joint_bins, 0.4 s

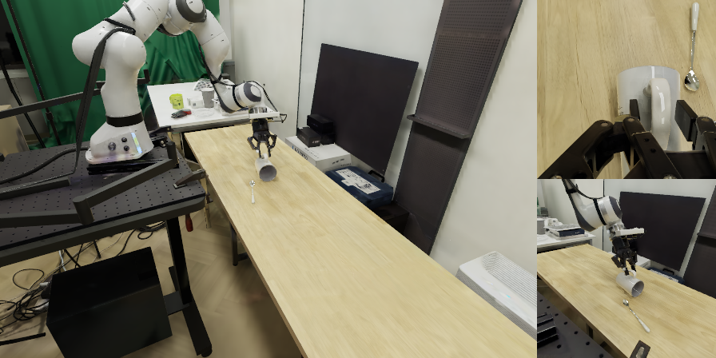R joints 35 60 -25 -105 -15 139 -44, 534 -24 104, -16 -61 -78, -97 25 0, 37. Camera -55 -1130 685, 42 76 -49, 88 -48 0

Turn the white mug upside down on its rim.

128 128 128 128 128 128 128 109
